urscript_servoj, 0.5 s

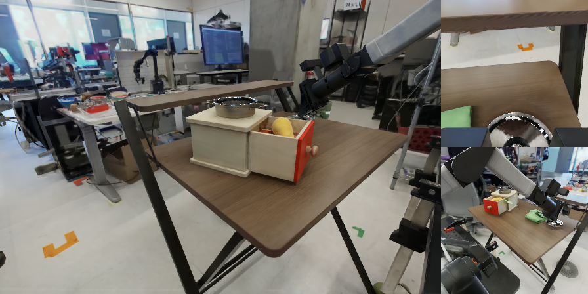R joints -17 152 115 2 -6 -3, 635 -180 29, 81 -15 -57, -18 -98 0, 15. Camera 282 557 234, 68 -62 -39, -69 -72 -3
servoj([-0.2963, 2.6494, 2.0094, 0.0332, -0.0967, -0.0602])
rq_move(204)

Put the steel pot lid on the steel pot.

servoj([-0.2657, 2.3395, 1.9960, -0.2111, -0.0873, -0.0550])
rq_move(255)
